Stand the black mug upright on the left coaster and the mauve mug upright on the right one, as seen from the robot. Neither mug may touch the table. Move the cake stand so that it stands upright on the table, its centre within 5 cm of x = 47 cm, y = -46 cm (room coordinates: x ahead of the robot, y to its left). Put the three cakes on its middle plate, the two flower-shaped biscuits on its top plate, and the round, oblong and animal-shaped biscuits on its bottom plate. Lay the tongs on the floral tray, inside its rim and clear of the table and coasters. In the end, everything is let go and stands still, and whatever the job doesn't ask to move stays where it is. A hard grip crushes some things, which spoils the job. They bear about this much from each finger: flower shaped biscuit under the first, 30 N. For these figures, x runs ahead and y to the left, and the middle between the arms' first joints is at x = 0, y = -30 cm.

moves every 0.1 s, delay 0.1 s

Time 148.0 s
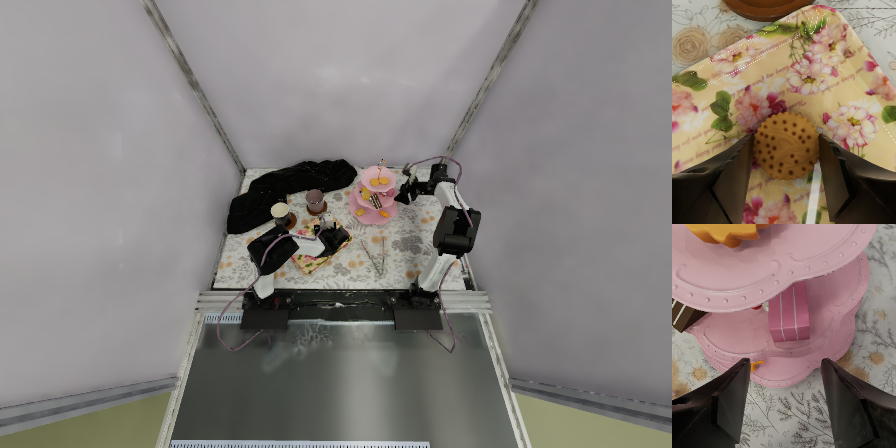C560 R566702406429553547557504582057 L481734376483551585598504518049

R524473473498532500512 L570461497505511498500
R524478469497535500507 L582470494506513499500
R520485461496536499511 L586481493506513502500
R518488457496537499506 L583490492506513504500
R517490454496538498510 L580490494506513505500
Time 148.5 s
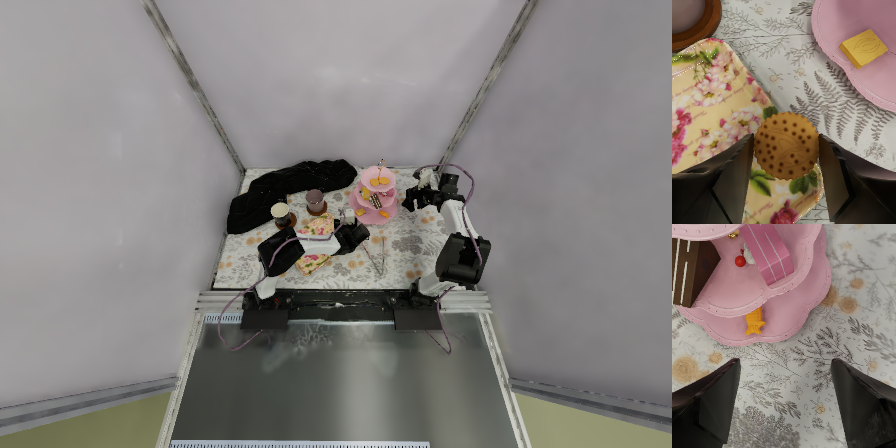C560 R576696393456559568585503552074 L509724376497545589600498504049

R518492452496538498506 L580485495508513503500
R516494454496534499508 L569484500508512502500
R513499454496530499500 L557487504507511502500
R508503460495522501500 L539490510506509501500
R504505465495515502500 L529490514505507500500
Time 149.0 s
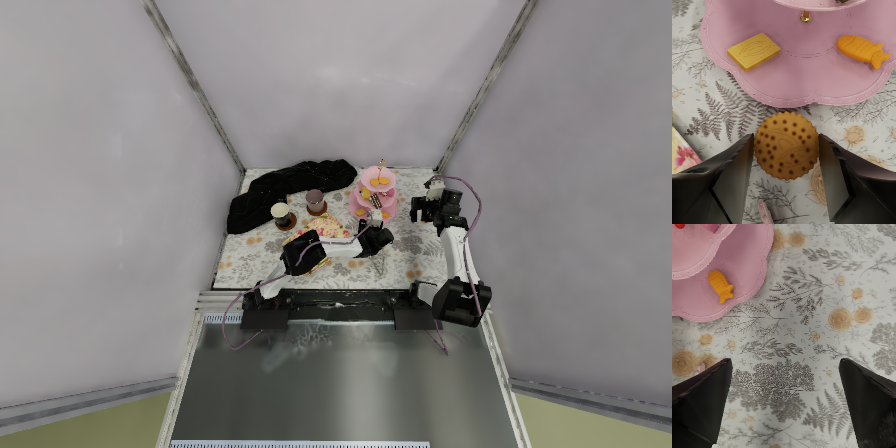C560 R585692374497563578600497506085 L535724377510539592599503488049

R499504475496508503500 L520490512504505498500
R496505482497503503500 L517489509503504497500
R494505489498500503500 L514489507502503496500
R492505494499498504500 L513489505501503496500
R492503497500498504500 L513489504501503495500
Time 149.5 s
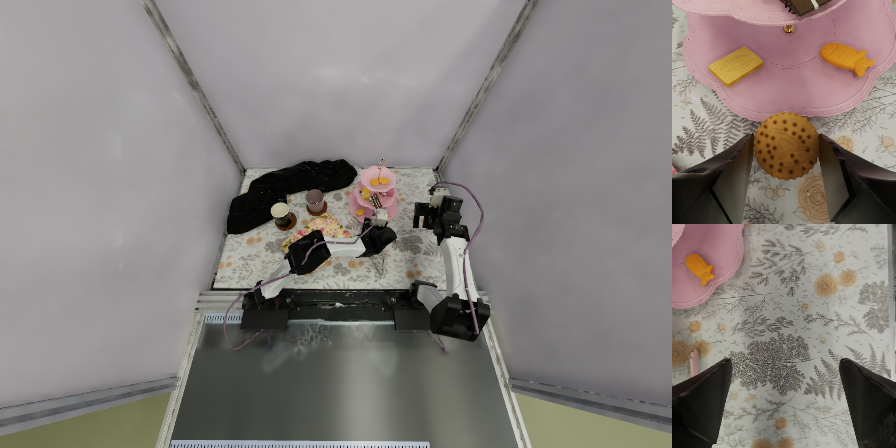C560 R587692367504565576600496497085 L538724379511537592599506485049

R492502498500497504500 L512489502500503495500
R492502498501497503500 L512490502500502495500
R492502498501497503500 L511490502500502496500
R491501499501497503500 L511490502500502496500
R492500499501497503500 L511491502500502496500
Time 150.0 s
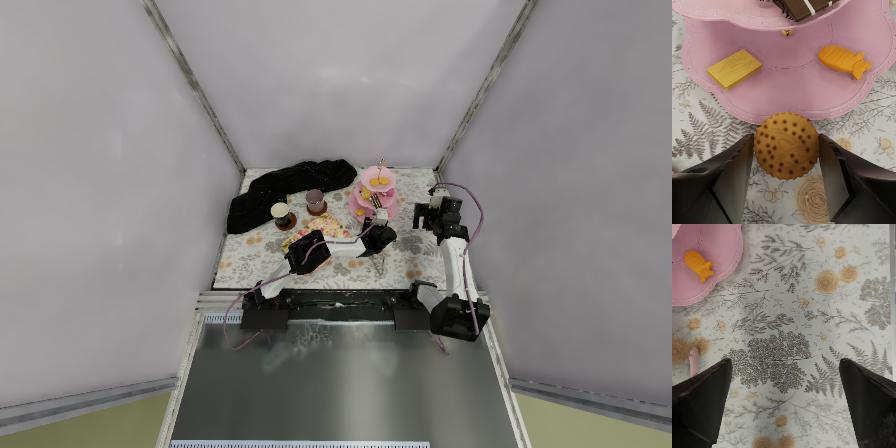C560 R587693367505566575600497497085 L538724379512536592599506485049

R492499500501497503500 L510491502500502496500
R492499500501497503500 L510492502500502496500
R492499500501497504500 L510492502500502496500
R491499500501496504500 L510492502500502496500
R491499500501496504500 L510492502500502496500
R491499500501496503500 L510492502500502496500
R491499500501496503500 L509492502500502496500
R491499501502496503500 L507494501500502497500
R492499500501497503500 L504497500
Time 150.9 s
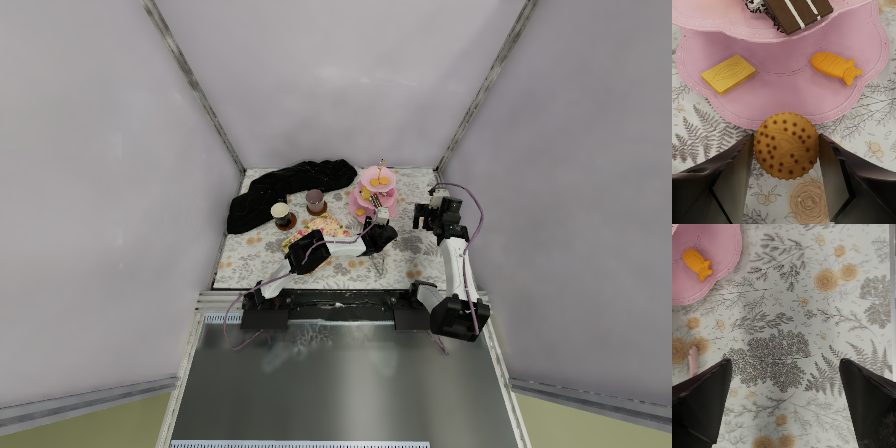C560 R587693367505566575600497497085 L540722380514536592599503484049

R492499501502496503500 L502498500
R492499501502496503500 L502498500
R492499501502496503500 L501498500
R491499501501496503500 L501498500
R491499501502496503500 L501498500
R491499501502496503500 L501498500
R492499500501497503500 L501498500
R492499501502497503500 L501498500
R492498501502497503500 L501499503
R492499501502497503500 L502501507
R492499501501497503500 L503505515
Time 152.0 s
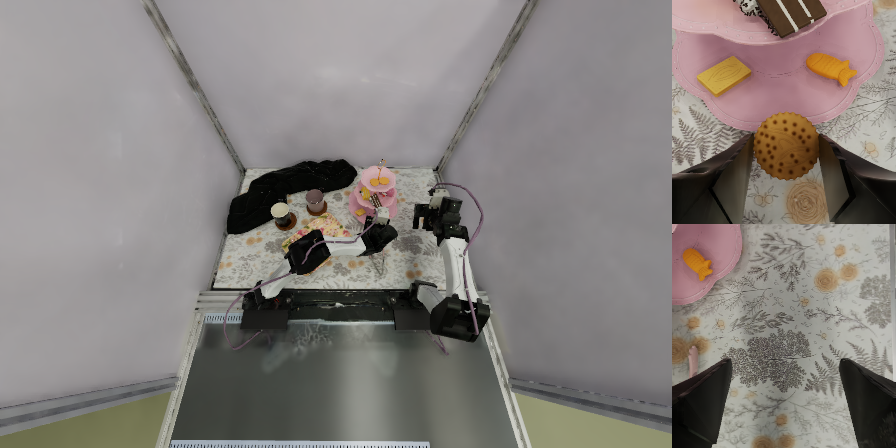C560 R587693367505566575600497497085 L541722380515536592598503483049

R492499501501497503500 L503510523
R492499501501497503500 L503514527
R492499501501497503500 L503516529
R492499501501497503500 L504513525
R492499501501497503500 L506510520
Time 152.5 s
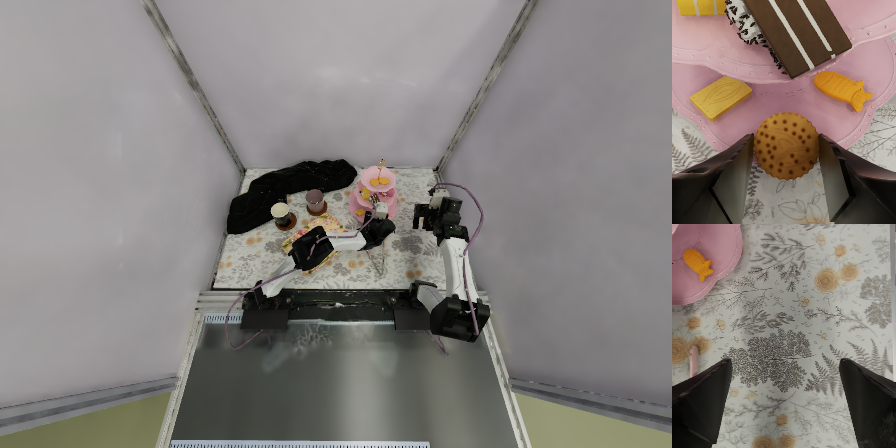C560 R586693367504566575600497497085 L541727391514536592599503484049

R493499501501497503500 L506507514
R495499501501498502500 L507506511
R496499500 L506505508
R498499500 L505504506
R498499500 L503502503
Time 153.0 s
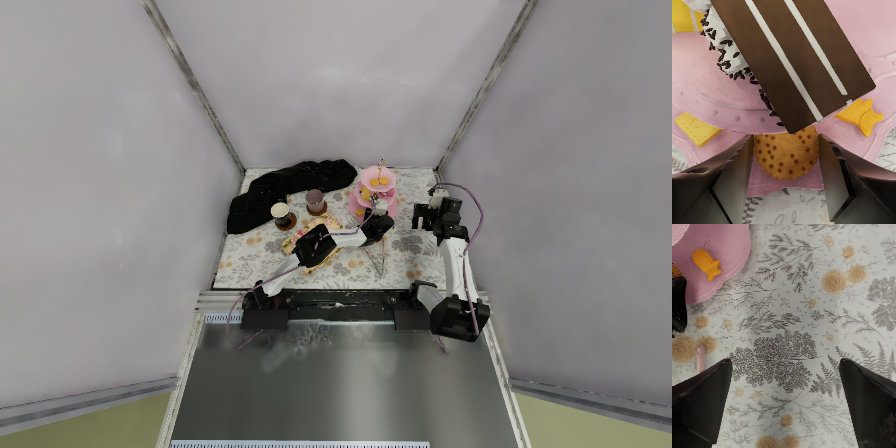C560 R585693367502566575600499498085 L542730395515536592599503483049

R498499500 L502500502
L502499500500500499517
L502498500501500499517
L502498500501500499515
L502498500
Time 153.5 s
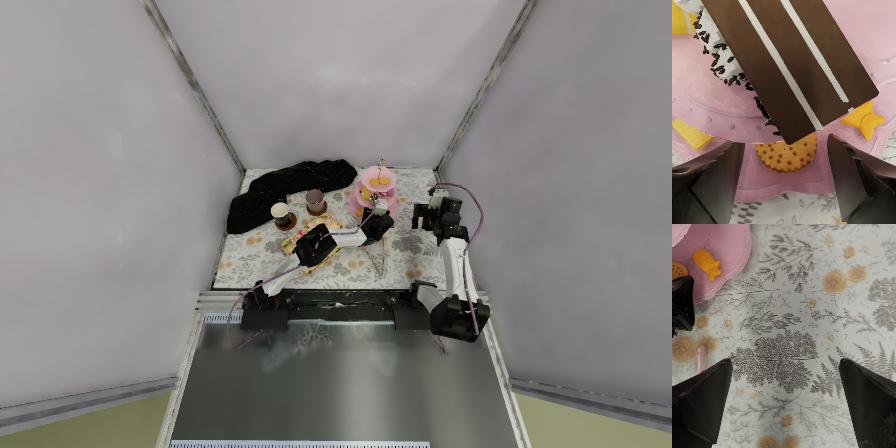C560 R585693367501566575600500499085 L543730396515536592599502483065

L500496496
L499494491
L498492487
L497489483
L494487480
L496479475500499499500
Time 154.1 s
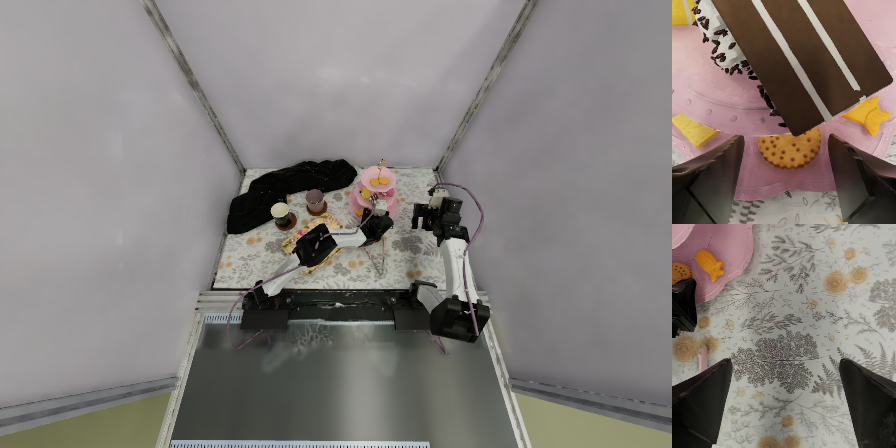C560 R585693367501565576600500499085 L541732395514537592598504483066

L490470465500498498500
L483465457500497498500
L463463456499495498500
L448461461498493498500
L431464471497491498505
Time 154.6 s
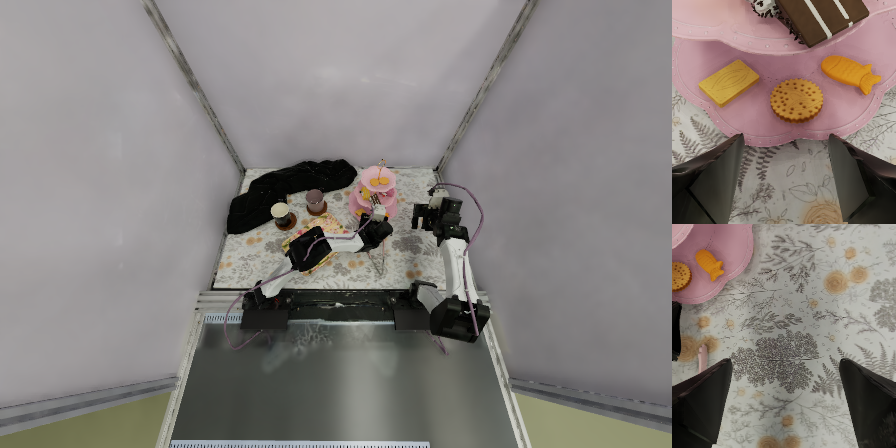C560 R585693367501566576600500499085 L536725384515539591598504483066

L421466480497490498505
L415471484497490499506
L412476486496490500500
R495503498 L411478489495490500500
R489505495499499500500 L412481487494491500500
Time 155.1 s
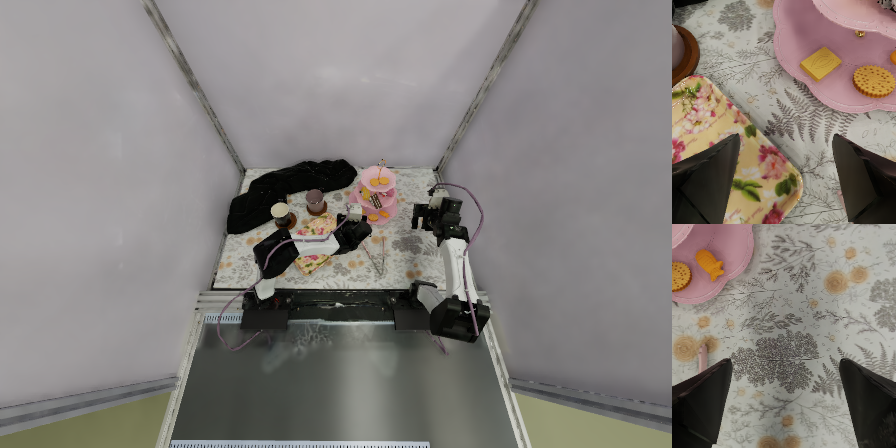C560 R584693367500566575600500499085 L506712377506541591600501493072

R475512488497499499500 L414483484494493500500
R466515483495500499500 L414486482493493501500
R454523475493501498500 L414489482492494502505
R450529470491503498500 L415491481491495503505
R449533466489506497500 L414494480491496505506
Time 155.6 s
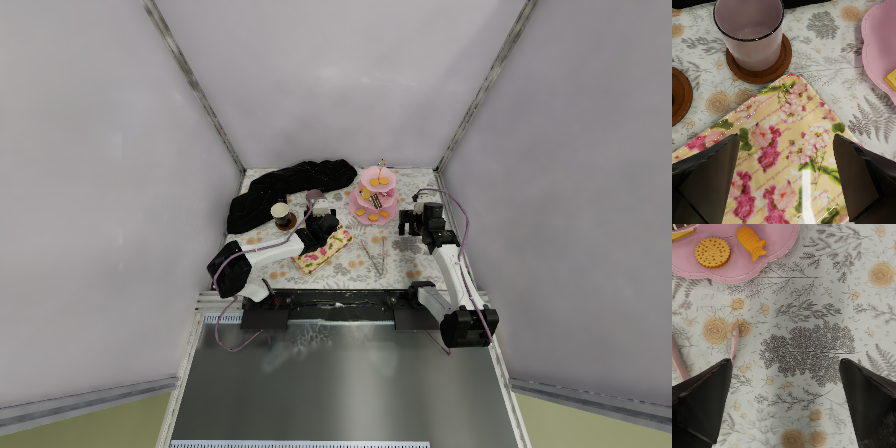C560 R568698362492568573600501510085 L478701375499543590600496503075

R452534466488508497500 L415496478490496506500
R456534469489510497500 L417498477489497506500
R460538472489511496500 L418500477488498506500
R471542477490512495500 L420503476487499506500
R479541483492511495500 L422505476486500506500
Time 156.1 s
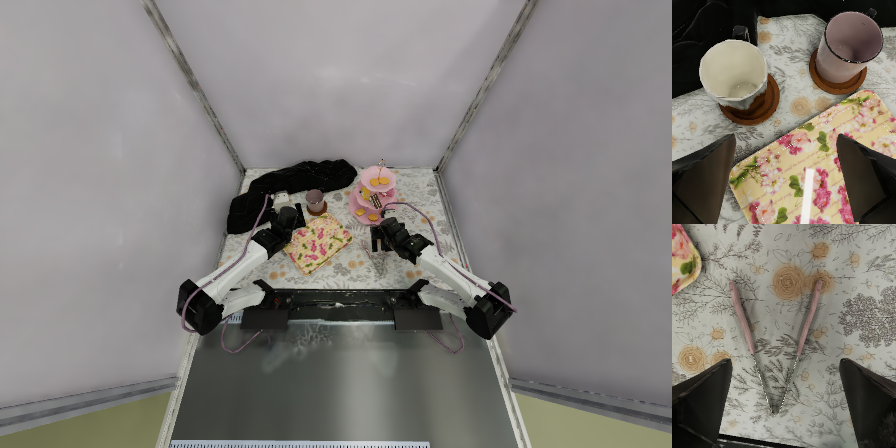C560 R540713347488579560599502516085 L441689372487546588598494517079

R493536493496511497500 L427507476485502506506
R499530501500509499500 L431505477485503504506
R503519507502507499500 L441500479487505502505
R503512508503505499500 L449493483490507500500
R503503509504504499500 L467492488493510500500
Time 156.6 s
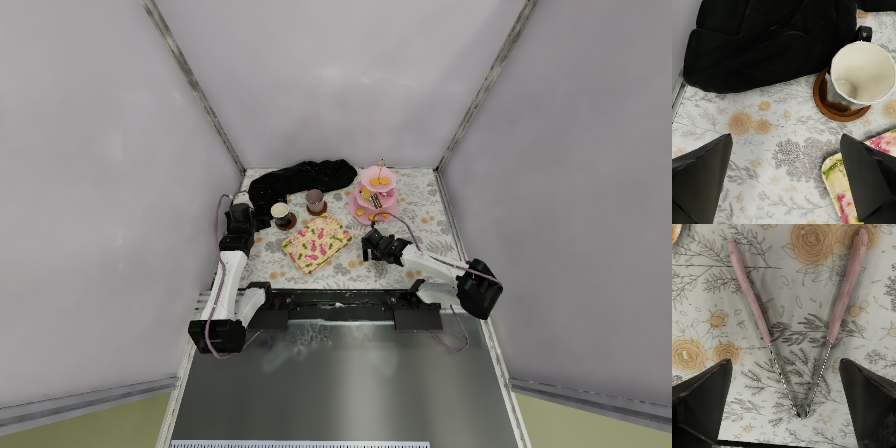C560 R537726343494584553599501510085 L407686365474555580595500531085

R504500507504503498500 L479496491494511499500
R506500506503503497500 L494501495495512499500
R507500505502503497500 L502503497497511498500
R508500504502503496500 L506502497498508498500
R508500504502503496500 L508500498499506498500
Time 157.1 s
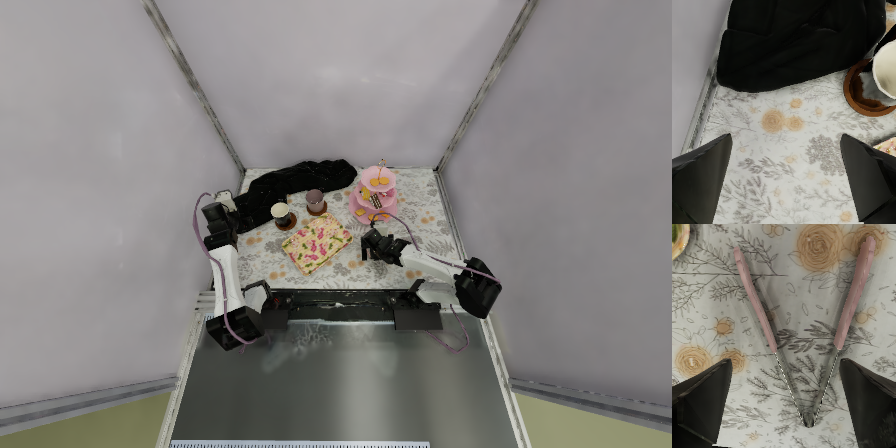C560 R536726344492583555599503510085 L398685363478558579597502525085

R508500504502503496500 L508500499499505498500
R508500504502503496500 L507500499499504498500
R508500504502503496500 L507501498499503498500
R509500504502503496500 L506501498499502498500
R509500504502502495500 L506501498
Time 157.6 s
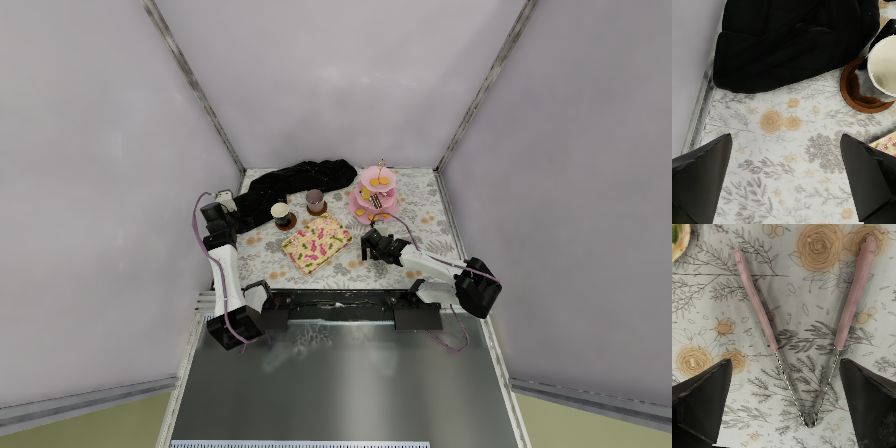C560 R536726344492583555600503509085 L399685363480558579597502523085

R509500503502502495500 L505501498
R509500504502502495500 L505501498
R509500504502502495500 L505501498
R509501503502502495500 L506501498
R508500503502502496500 L506501498
R508500503502502496500 L505501498
R508500503502502496500 L505500499
R508500503502502496500 L505500499
R508500503502502495500 L505500499
R508500503501502496500 L505500499
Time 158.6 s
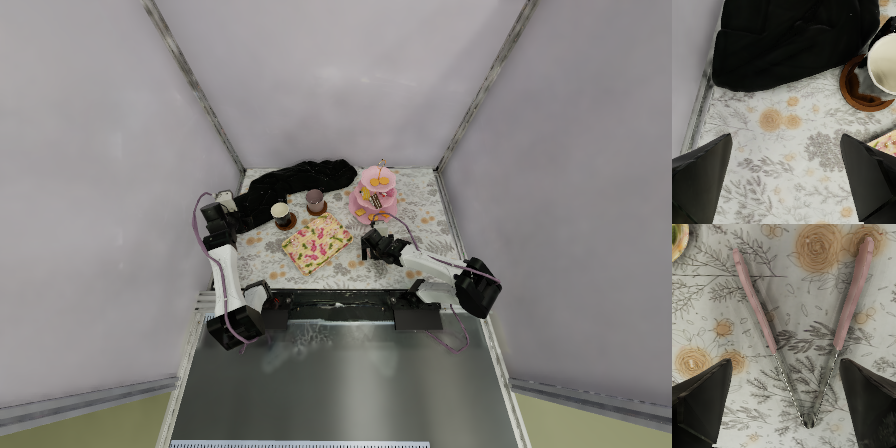C560 R537726344493583556600503509085 L399685363481559579597501523085

R506500502501502497500 L505500499
R505501501500501497500 L504500499
R505501501500501497500 L503499499
R505501501
R505501501
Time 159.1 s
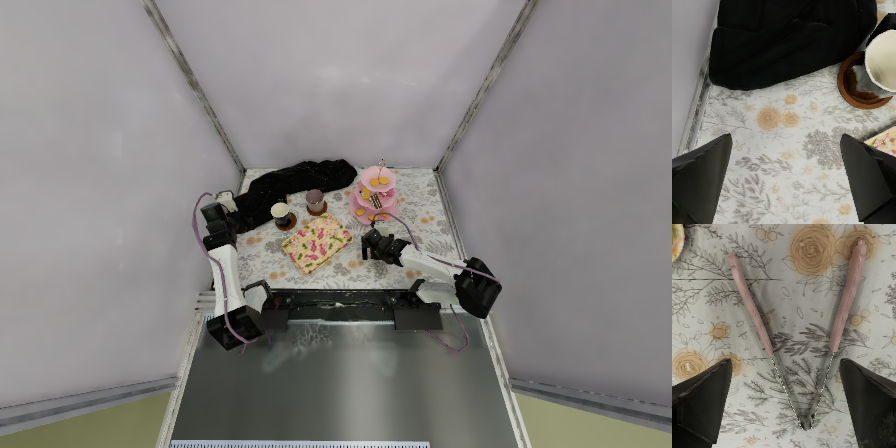C560 R537726345494582556600502508085 L400685363482559578598501522085

R505501501
R504501501
R504501501
R504501501
R504500501
R503499500
R503500500
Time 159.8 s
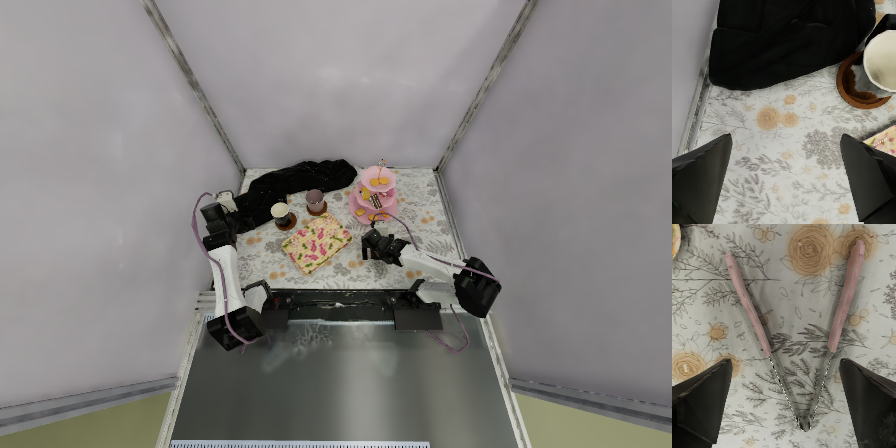C560 R538726345495582556600501508085 L400685363482559579598500522085

R503499500
R506500498504499499500
R508500495508498499500
R510504493513497500500
R508505495517496501500
R505512502515497501500
R502517509511499500500
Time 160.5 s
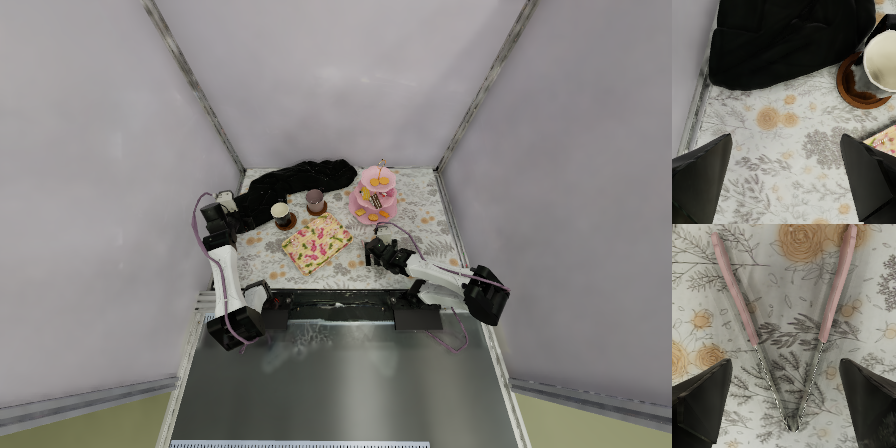C560 R541729341493577564599500511085 L400685363482559579598500522085

R498517514508500500500
R496516514506499500500
R496510512505499501500
R496505511505500501500
R499502508
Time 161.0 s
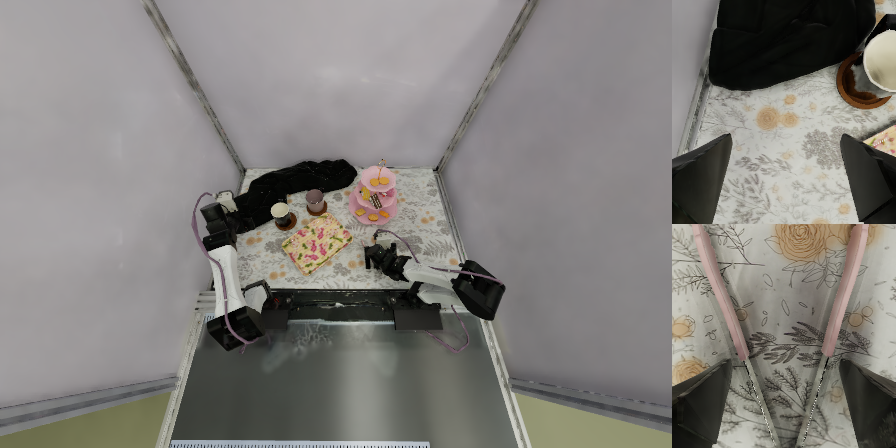C560 R541737342492573568599499512085 L400685363482559579598500522085

R501501505
R503501503501500498494
R504501502500500498494
R504502502500500498488
R505502501500500498488
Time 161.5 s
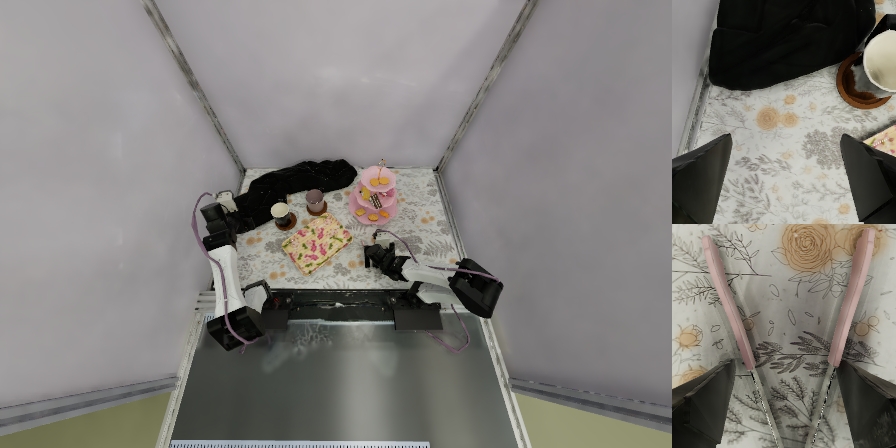C560 R540737344491571570599500512079 L400685363482559579598500522085

R504502501500499498488
R504502500499499498488
R504502500499499498488
R504502500499499498488
R504502500499499498488
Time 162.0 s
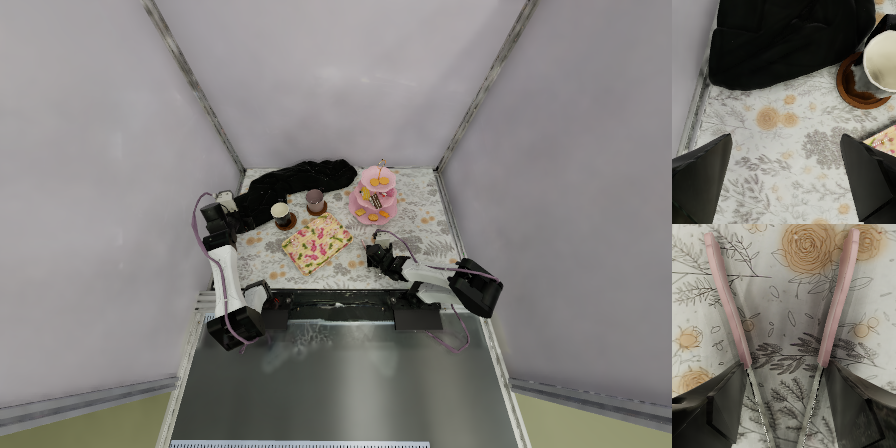C560 R540737344491571570599500512059 L400685363482559579598500522085

R503502500499499498488
R503502500499499498488
R503502500499499498488
R503502499499500498488
R503502499499500498488
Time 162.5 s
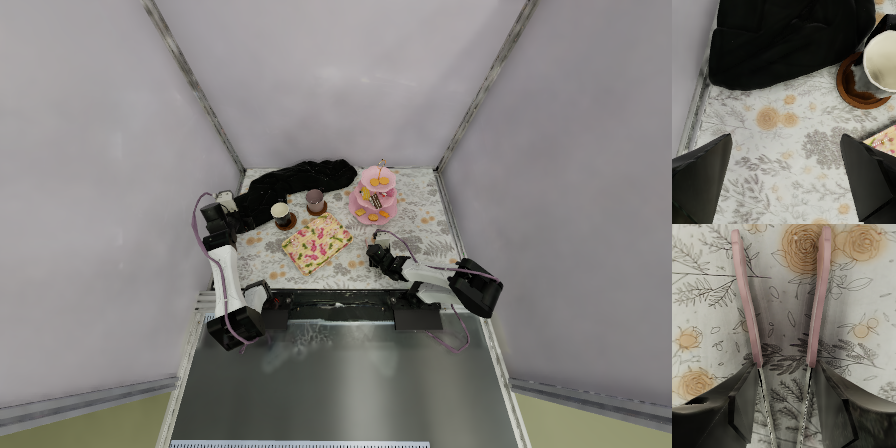C560 R540737344491571570599500512040 L400685363482559579598500522085

R504502499499500498488
R505502500499500498488
R505502500499500498488
R505502500499500498488
R504502500499500498488
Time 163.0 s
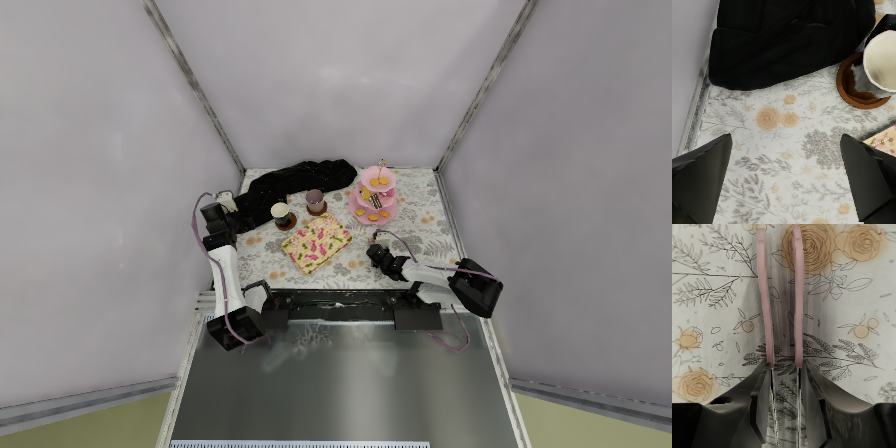C560 R540737344491571570599500512022 L400685363482559579598500522085

R504502499499500498489
R504502499499500498491
R504502499499500498493
R504502500499500498495
R504502500499500498495
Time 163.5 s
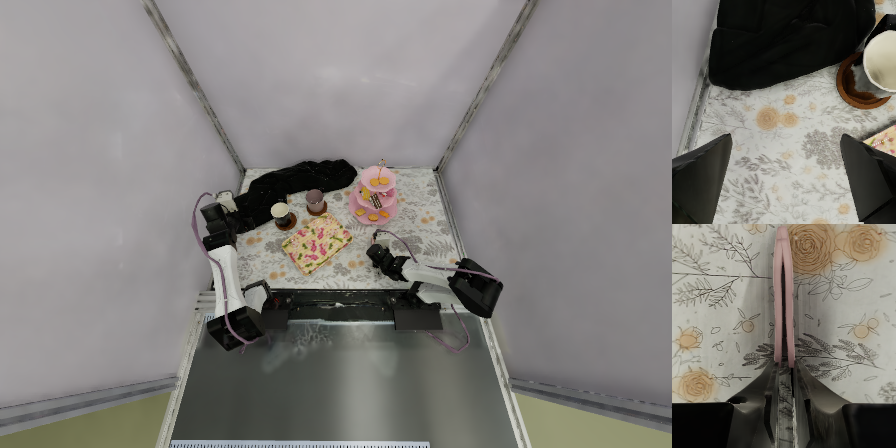C560 R540737344491571570599500512012 L400685363482559579598500522085

R504495500499500498504
R504489500
R500476501499497498500
R494465504499494498500
R477459509500485499500
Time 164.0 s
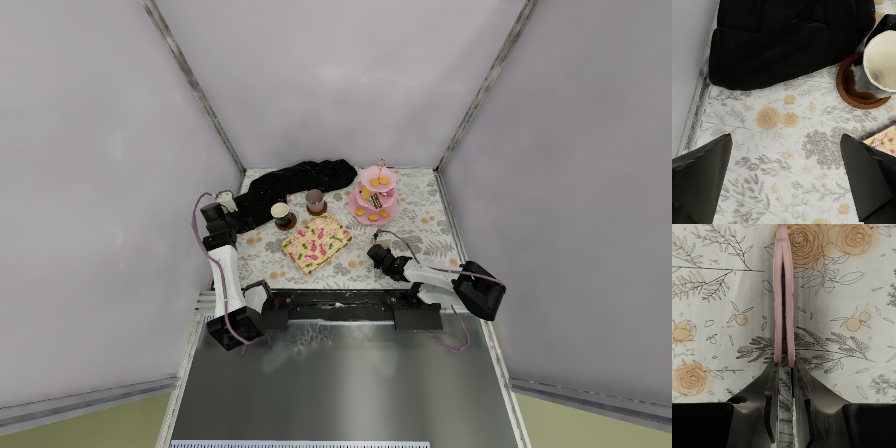C560 R541734343491571569599499514012 L400685363482559579598500522085

R466462511500478500500
R457475511498469498500
R451484512498463498500
R443487515499458500500
R436484517501455503500
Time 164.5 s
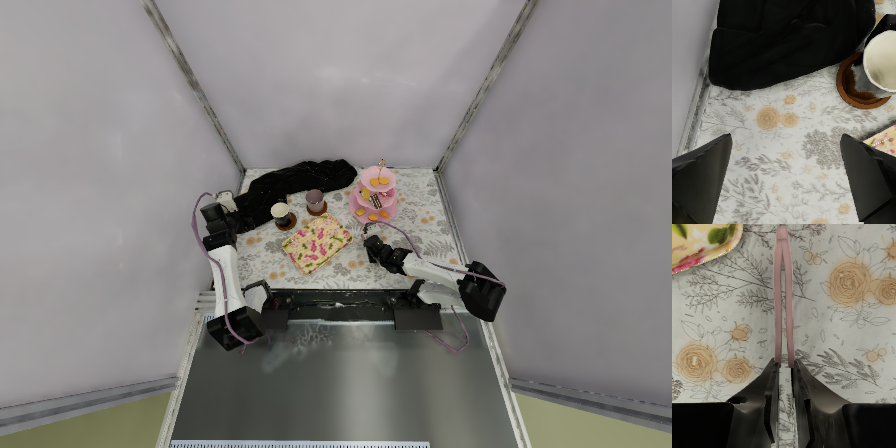C560 R529728346474575561591497542012 L400685363482559579598500522085

R430479519503454506500
R426474521504453508500
R426474522504453508500
R428476520504453508500
R430477518504452508500
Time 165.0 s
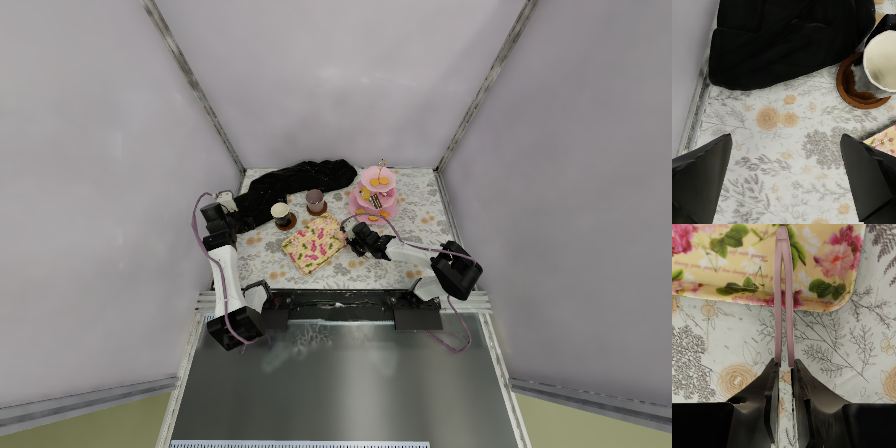C560 R511727351451577541564499577012 L400685363482559579598500522085

R432478515503452508500
R435479513502452507500
R439481510501452507500
R447486506500453506500
R455492502499455505500
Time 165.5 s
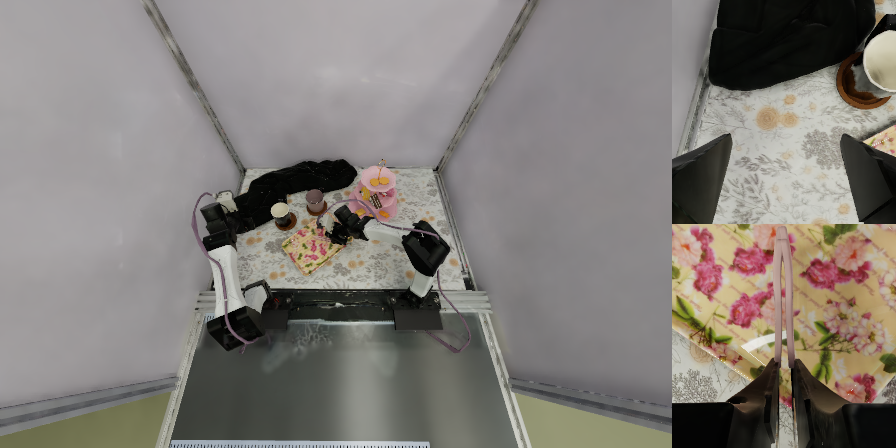C560 R487724359435575512518500598012 L400685363482559579598500522085

R469499498498459504500
R479504494498464504500
R490504492497472504500
R495501492497479505500
R496494494497486506500
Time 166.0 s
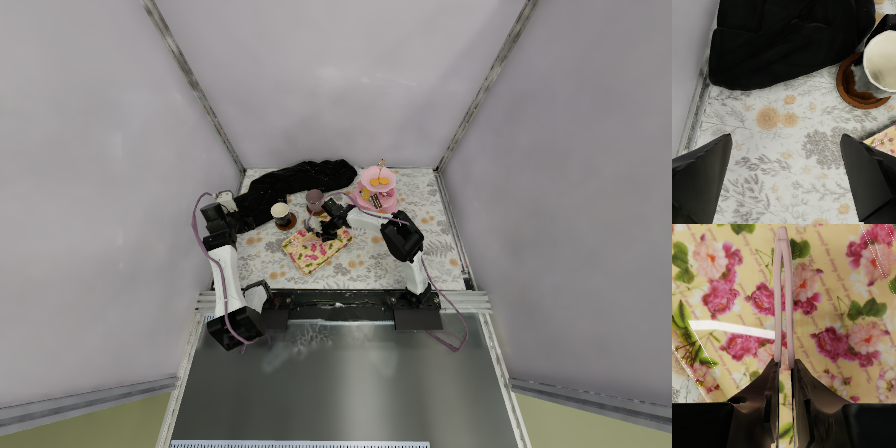C560 R478729360436576486479501598012 L400685363482559579598500522085

R495489497498490507500
R493486499498493507500
R493485500498495507500
R492485500498496506500
R493486500498496506500
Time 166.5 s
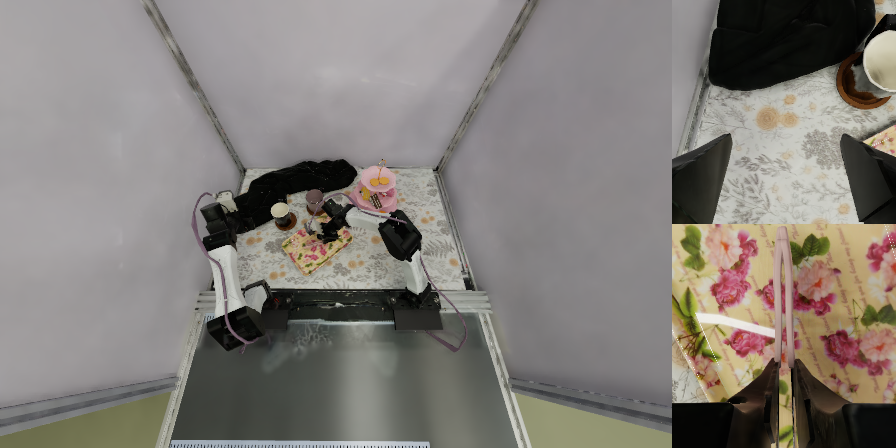C560 R478730359438576481472501596012 L400685363482559579598500522085

R493486500498496506500
R493486501498496506500
R492486501497497506500
R492486501497497506500
R492486501497497506500
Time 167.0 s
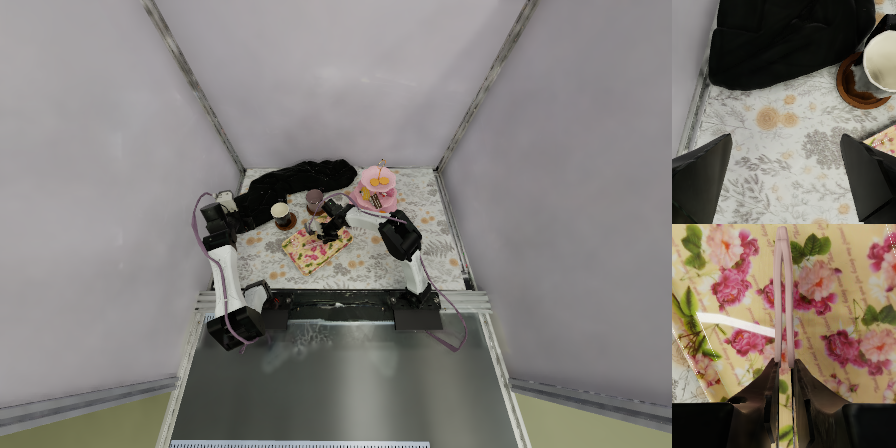C560 R478730359438576481471501596012 L400685363482559579598500522085

R493487500497497506500
R493487500497497506500
R493487500497497506500
R493487500497497506500
R493487500497497506500
R493487500497497506500
R494488500498497506500
R495492499498498504500
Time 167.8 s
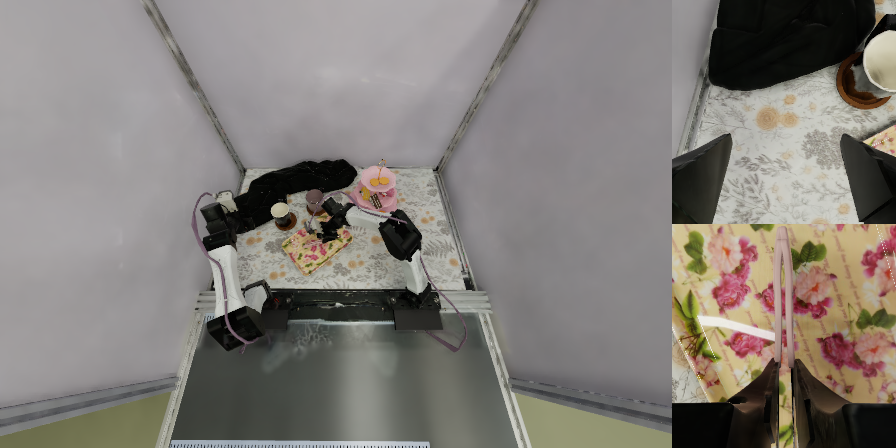C560 R477728359436574480471501596012 L400685363482559579598500522085

R498497497498498502500
R498498497
R498498498
R498499498
R499499498
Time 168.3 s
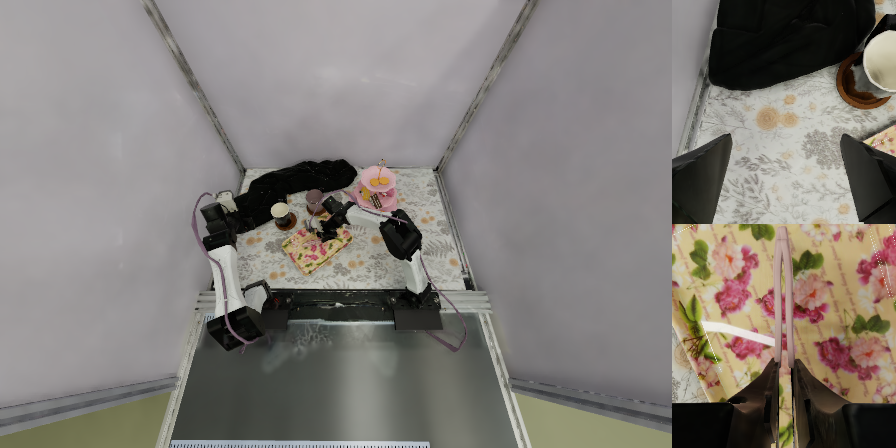C560 R477727359435573478470501595012 L400685363482559579598500522085

R499500498
R499503498
R499506498
R499513498
R499520498
R499523498
R500525497
R501522496
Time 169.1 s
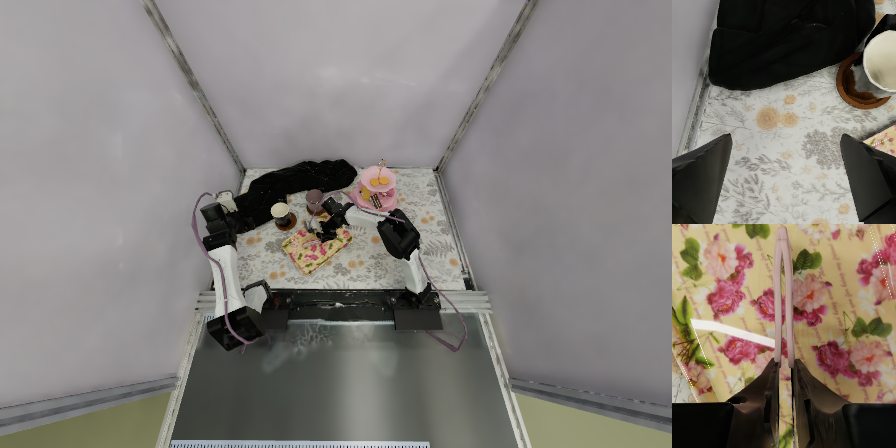C560 R476730360434572478469501595012 L400685363482559579598500522085

R501517496
R501512495
R502509495
R503508494499499501540
R503508494499499500540
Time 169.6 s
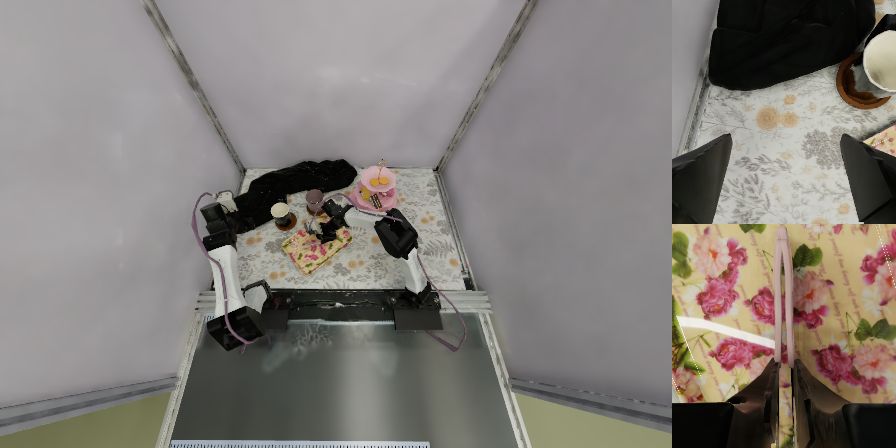C560 R476733360434572479469500595020 L400685363482559579598500522085

R504508493498499500540
R503508494498499500536
R503507494498499500532
R504508494499499500519
R504508495
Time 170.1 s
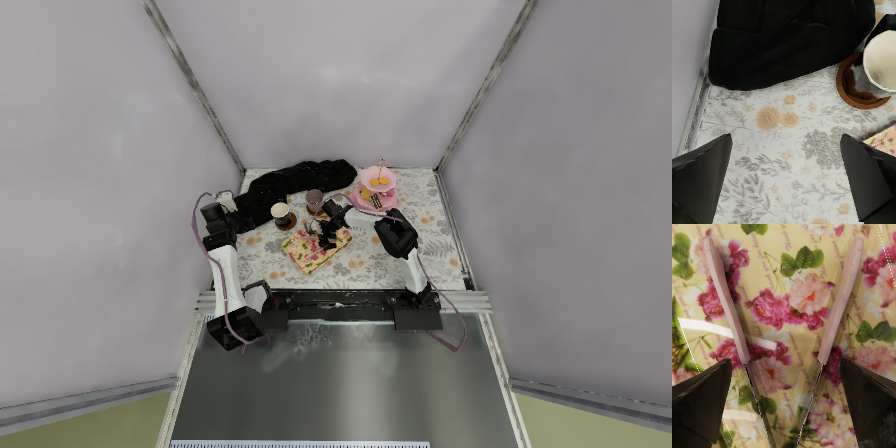C560 R475733360434572478469500595086 L400685363482559579598500522085

R504508495
R505508494
R505509494
R505502494
R505495494
R507479492498502499500
R509464491498504499500
R517451487499512499500
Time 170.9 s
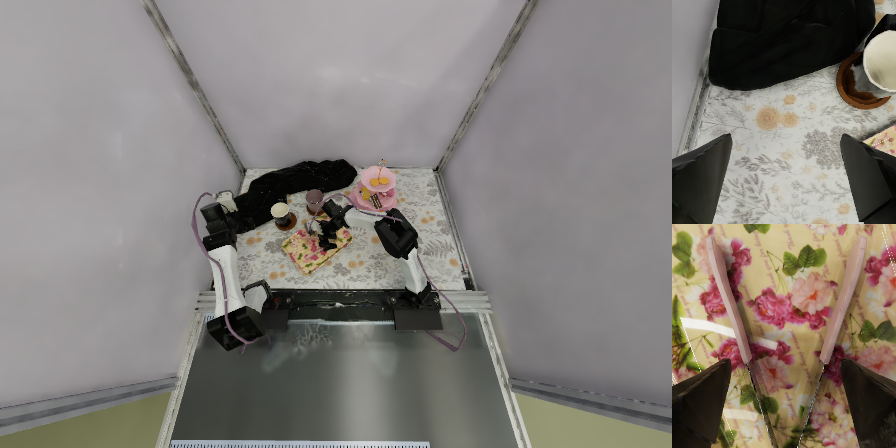C560 R476733359434572477469501595086 L400685363482559579598500522085

R523444484500519499500
R535453478499530498500
R543469475498537496500
R547483475497543495500
R544487476498545496500
